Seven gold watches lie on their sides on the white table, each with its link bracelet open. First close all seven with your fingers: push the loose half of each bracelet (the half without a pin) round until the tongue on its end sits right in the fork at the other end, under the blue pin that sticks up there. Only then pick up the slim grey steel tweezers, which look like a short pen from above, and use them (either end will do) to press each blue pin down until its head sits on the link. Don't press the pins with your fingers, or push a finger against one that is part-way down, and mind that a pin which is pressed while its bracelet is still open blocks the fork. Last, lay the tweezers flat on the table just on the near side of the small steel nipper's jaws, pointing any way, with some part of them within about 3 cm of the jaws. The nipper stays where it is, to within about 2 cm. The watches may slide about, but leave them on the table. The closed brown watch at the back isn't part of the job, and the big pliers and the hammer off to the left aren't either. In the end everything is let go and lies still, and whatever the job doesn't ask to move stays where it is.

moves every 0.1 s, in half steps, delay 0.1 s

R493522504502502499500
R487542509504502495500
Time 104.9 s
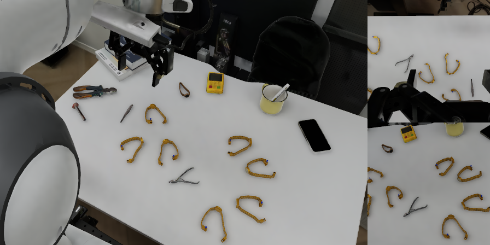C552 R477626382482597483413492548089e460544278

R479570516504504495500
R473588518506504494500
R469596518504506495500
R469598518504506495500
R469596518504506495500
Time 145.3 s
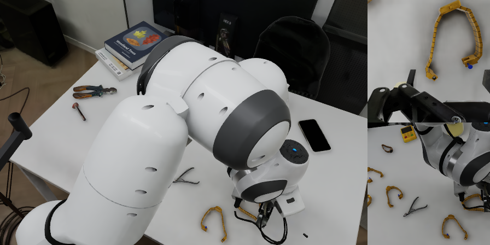C552 R566736348500600500542500591089e513575322

R509514506
R509512506
R509512506
R508516504
R508520504
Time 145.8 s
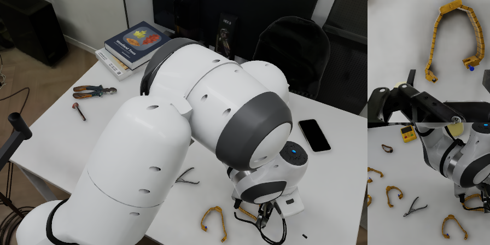C552 R566737348500600500542500591089e514576323

R508522504
R508524504
R508520504
R508516504
R508512504
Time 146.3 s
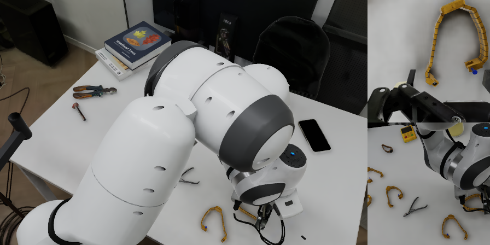C552 R566740348500600500543500591089e515578323

R508508504
R508508516500486500500
R508506526500468500500
R505504523500472500500
R503502522497468499493
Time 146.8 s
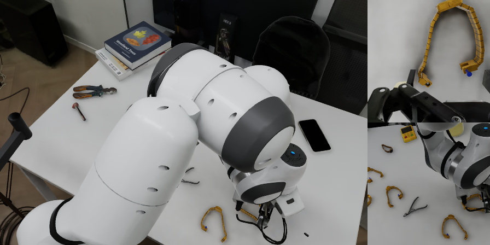C552 R567741351500600501536499593089e516579324

R499500520497466499493
R498498518497464499494
R493494514498458501492
R489490509497452502492
R489486502497464502482
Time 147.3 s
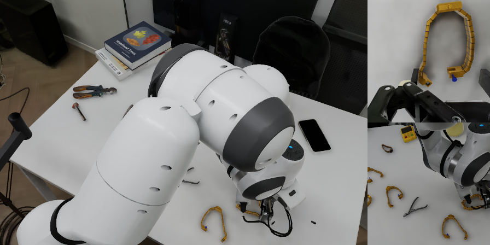C552 R567741355501600501515499599077e516580325

R493482497497478502490
R494480494498488501481
R491482494497494502490
R491482494497496502479
R487480492497496502488e489480491
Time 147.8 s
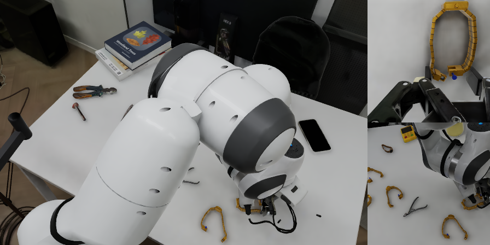C552 R567740356501600501504499600052e516579324

R487480492497496502489
R500500500500500500500
hold
hold
hold
R495498503498492501526
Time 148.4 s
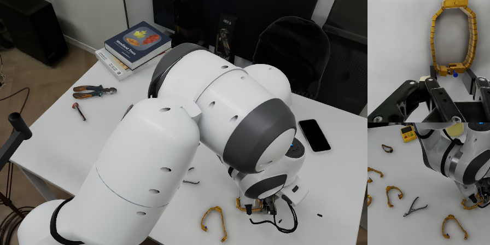C552 R568739356502600502503498600040e516579324

R492494506497484502526
R487492506495480503523
R489492502495484503513
R490492499495488503500
R492492498495492503500
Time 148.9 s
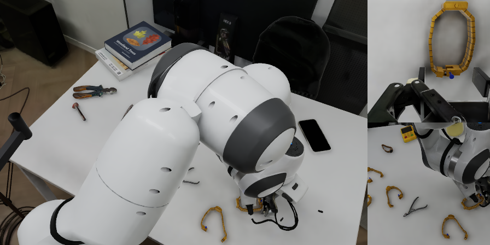C552 R567739357501600502497498600067e516579324

R492492496495494503500
R492492496495496503500
R492492496497496502500
R495492496
R498492497
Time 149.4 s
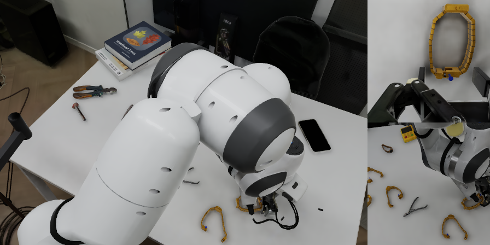C552 R567739357500600501494499600067e516579324

R499492496
R499492496
R499494496
R498496497
R498500497
